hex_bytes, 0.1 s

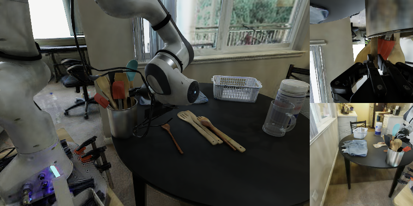R -108 297 709, -64 28 72, -76 -8 -65, 17. Camera 503, -1 46 89, 100 2 0

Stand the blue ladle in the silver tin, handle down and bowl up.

82B7FB805800800800FF7
